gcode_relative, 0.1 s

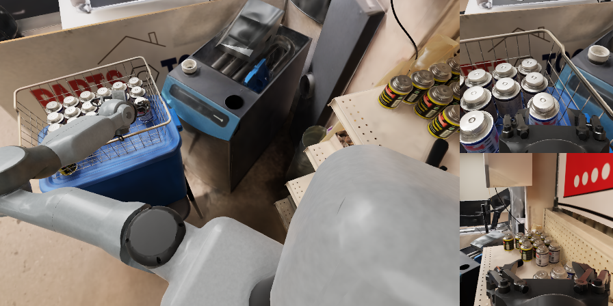R 293 -581 290, 85 45 -27, 48 -88 1, 89. L 428 707 -173, 61 42 -67, 57 -82 1, 63. Camera -32 55 714, 42 22 -88, 46 -89 0

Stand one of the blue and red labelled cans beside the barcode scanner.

T2 G91 G1 X7.0 Y5.7 Z-9.2 A0.0 B0.0 C0.0 S62.2
